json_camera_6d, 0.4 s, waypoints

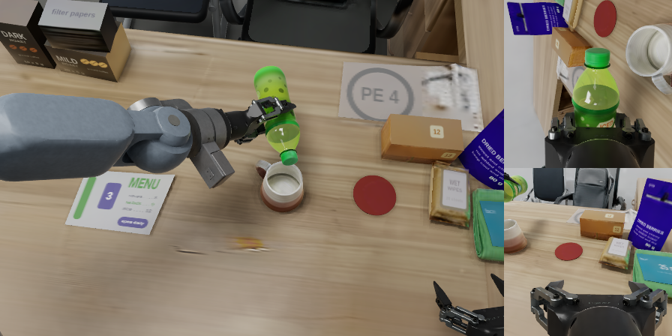R 371 194 787, -11 -51 85, 99 -11 7, 103. L 60 -102 865, 67 -21 71, -56 49 67, 60. Camera 903, 0 -41 -91
{"right": {"position": [0.371, 0.194, 0.787], "rotation": [-0.055, -0.855, -0.515, 0.992, -0.105, 0.069], "gripper": 0.103}, "left": {"position": [0.060, -0.102, 0.865], "rotation": [0.494, 0.843, -0.213, -0.557, 0.495, 0.667], "gripper": 0.060}}

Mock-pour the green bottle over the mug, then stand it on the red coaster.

{"right": {"position": [0.371, 0.194, 0.787], "rotation": [-0.055, -0.855, -0.515, 0.992, -0.105, 0.069], "gripper": 0.103}, "left": {"position": [0.059, -0.101, 0.873], "rotation": [0.448, 0.885, -0.126, -0.616, 0.408, 0.674], "gripper": 0.019}}
